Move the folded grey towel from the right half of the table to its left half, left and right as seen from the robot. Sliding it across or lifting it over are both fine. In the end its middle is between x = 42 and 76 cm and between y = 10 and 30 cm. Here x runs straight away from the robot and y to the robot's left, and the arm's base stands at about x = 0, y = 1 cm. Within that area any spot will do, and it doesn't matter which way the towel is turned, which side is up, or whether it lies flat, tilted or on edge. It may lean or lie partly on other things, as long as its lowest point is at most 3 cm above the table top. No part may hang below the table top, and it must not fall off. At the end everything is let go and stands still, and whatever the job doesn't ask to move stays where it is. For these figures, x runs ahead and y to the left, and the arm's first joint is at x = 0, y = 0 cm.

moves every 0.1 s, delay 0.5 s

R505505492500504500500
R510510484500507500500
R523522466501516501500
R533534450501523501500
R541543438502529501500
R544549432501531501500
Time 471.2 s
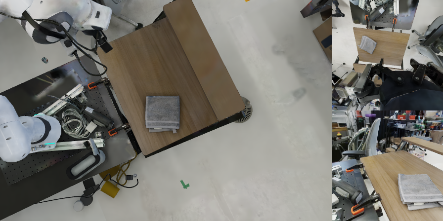C583 R444727342511599500448506585090e347651262

R543551431501532500500
R542551433501533500500
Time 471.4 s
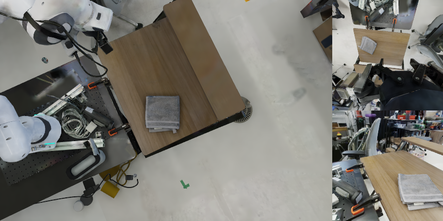C583 R445728341511599500451505587090e347651262

R541551435501533500500
R541551436501533500500
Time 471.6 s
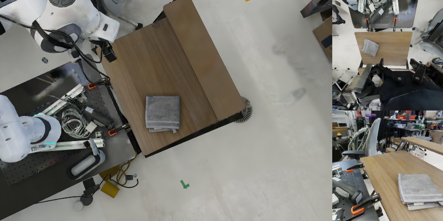C583 R450732334510600500461504592090e348650262

R541552436501533501500
R541554437501533501500
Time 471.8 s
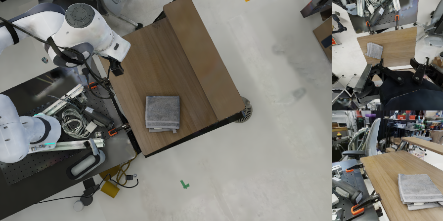C583 R459741321508600499480502598090e351650262

R541556438500533501500
R542557439500533501500
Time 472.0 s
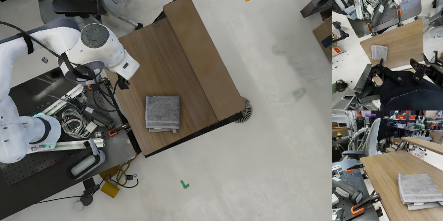C583 R463747313507600499493501600090e354650263

R542558441500533501500
R544558442501533502500
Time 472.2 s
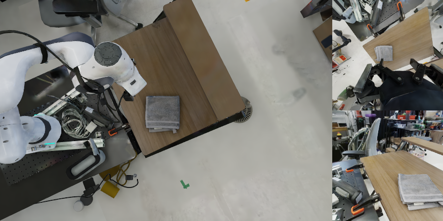C583 R470754304507600499510501600090e359650263

R545560444501533502500
R546562445501533502500
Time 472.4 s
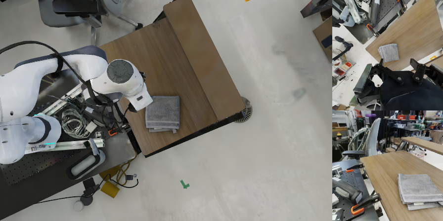C583 R477764291505600499530500595090e367651264

R545566449501533502500
R543569452502533502500
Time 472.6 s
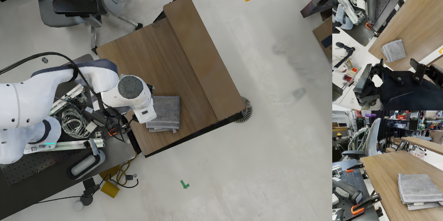C583 R482772282504600498546499589090e374653264

R539566459502530501500
R535562464502528501500
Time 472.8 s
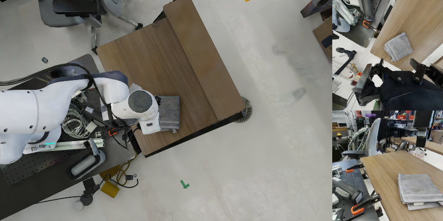C583 R486779275503600498557499582090e381654263

R528549475502522501500
R522537483502517500500
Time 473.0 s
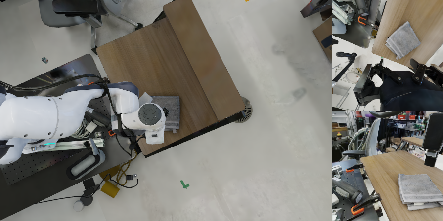C583 R491787266502600498569500572090e390658263

R516520492501510500500
R511508497501506499500
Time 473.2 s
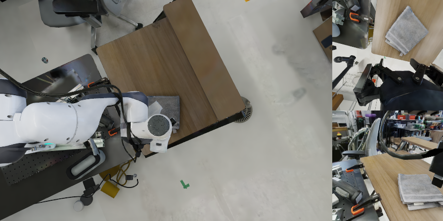C583 R496797259501600498580500560090e399663262

R507500500501504499500
R504497501501503499500
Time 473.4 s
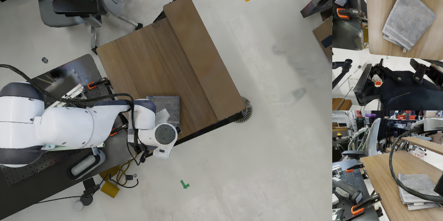C583 R501809252499600499588501547090e408670261

R502498501
hold
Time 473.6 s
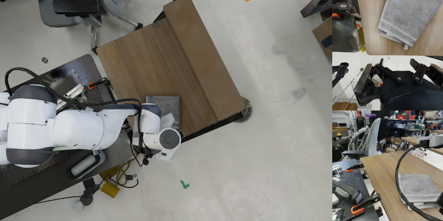C583 R503814250499600499591501541090e412673260

hold
hold
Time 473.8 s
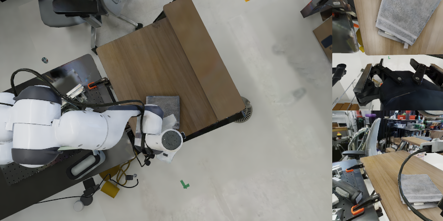C583 R504814250499600499591501540090e413674260

hold
hold
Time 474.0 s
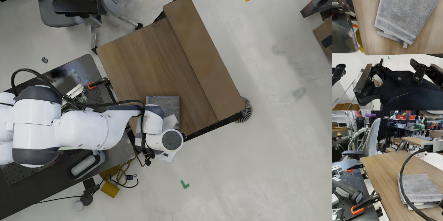C583 R505814250500600499592501540090e413675260

R507504506
R515510512
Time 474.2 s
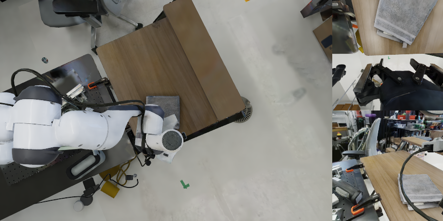C583 R505814250500600500592500539090e413675260

R518526515
R519541517
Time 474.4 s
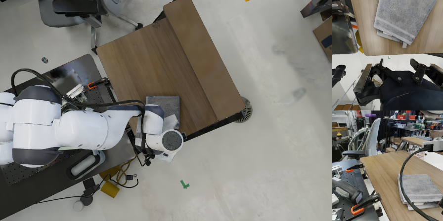C583 R505814250500600500592500538090e413675260

R513551514
R509554510
R502544515
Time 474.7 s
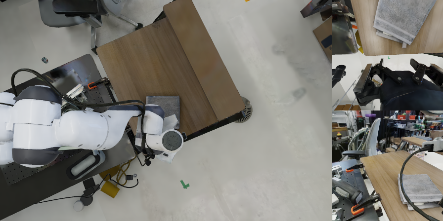C583 R506814250500600500592500538090e414675260

R498533522
R493518532
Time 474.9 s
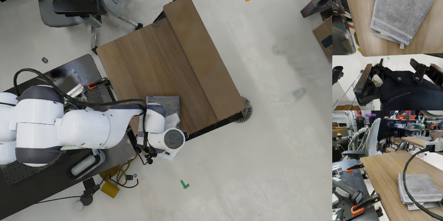C583 R508817253500600500593500538090e416678261

R490507539
R484501548
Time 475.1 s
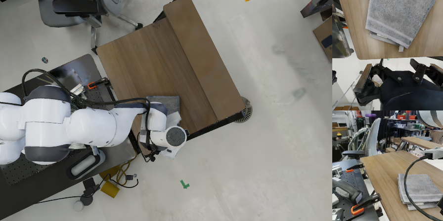C583 R509824255500600500593500538090e420682262

R476500554
R468499561
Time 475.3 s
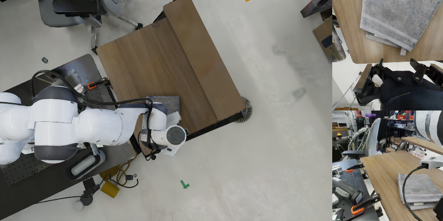C583 R509831256500600500593500538090e422685263

R463497565
R461494568
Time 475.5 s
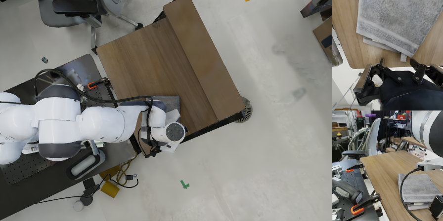C583 R508833260500600500593500538090e423687264

R460492567
R460492566
